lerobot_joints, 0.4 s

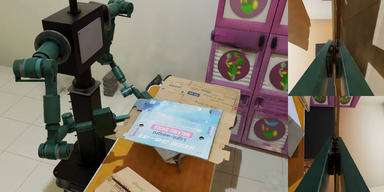R joints -87 63 3 -102 -98 73 18, 301 -167 273, 85 51 12, -11 -6 99, 3. L joints 87 113 -98 -47 51 -33 74, 376 101 102, 77 -62 -14, -10 9 -99, 5. Camera 789 -1239 1211, -29 77 -56, 94 35 0
{"right_j1.pos": -87.4, "right_j2.pos": 63.3, "right_j3.pos": 3.3, "right_j4.pos": -102.5, "right_j5.pos": -98.3, "right_j6.pos": 73.1, "right_j7.pos": 17.7, "right_grip.pos": 4, "left_j1.pos": 87.3, "left_j2.pos": 112.8, "left_j3.pos": -97.8, "left_j4.pos": -47.3, "left_j5.pos": 51.1, "left_j6.pos": -33.2, "left_j7.pos": 73.6, "left_grip.pos": 6}

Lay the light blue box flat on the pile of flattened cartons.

{"right_j1.pos": -87.4, "right_j2.pos": 63.3, "right_j3.pos": 3.3, "right_j4.pos": -102.5, "right_j5.pos": -98.3, "right_j6.pos": 73.1, "right_j7.pos": 17.7, "right_grip.pos": 0, "left_j1.pos": 88.7, "left_j2.pos": 111.5, "left_j3.pos": -93.1, "left_j4.pos": -49.4, "left_j5.pos": 51.6, "left_j6.pos": -23.1, "left_j7.pos": 69.2, "left_grip.pos": 45}
